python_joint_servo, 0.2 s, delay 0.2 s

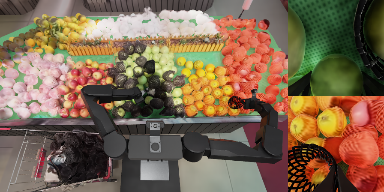R joints -70 95 84 -63 -97 42 38, 351 -655 87, 65 19 -74, 15 -98 -12, 4. L joints 89 -32 -111 108 81 20 -68, 418 114 -17, 15 2 -99, -84 -52 -14, 69. Camera -136 45 1121, 46 1 -89, 0 -100 -1
right.servo_j([-1.216, 1.653, 1.468, -1.106, -1.688, 0.725, 0.670])
right.gripper.move(0.004)
left.servo_j([1.552, -0.564, -1.941, 1.880, 1.418, 0.358, -1.179])
left.gripper.move(0.069)

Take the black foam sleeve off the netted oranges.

right.servo_j([-1.263, 1.671, 1.398, -1.137, -1.724, 0.699, 0.801])
right.gripper.move(0.000)
left.servo_j([1.608, -0.576, -1.909, 1.924, 1.456, 0.364, -1.231])
left.gripper.move(0.062)
